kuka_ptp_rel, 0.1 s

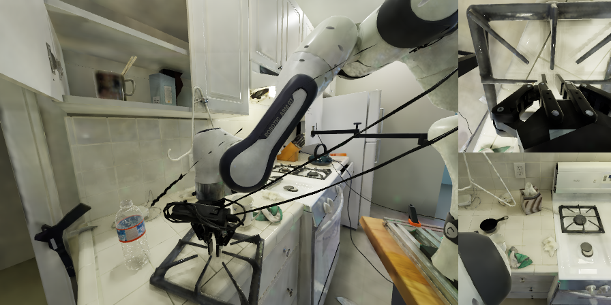R joints 14 35 5 -108 -6 143 105, 596 214 31, 0 0 -100, 99 16 0, 18. Camera 375 531 376, 45 -88 -15, -89 -45 -3

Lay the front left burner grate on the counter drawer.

PTP_REL {A1 -0.03, A2 -0.05, A3 0.00, A4 -0.08, A5 0.03, A6 0.11, A7 -0.03}
GRIP(57.7)
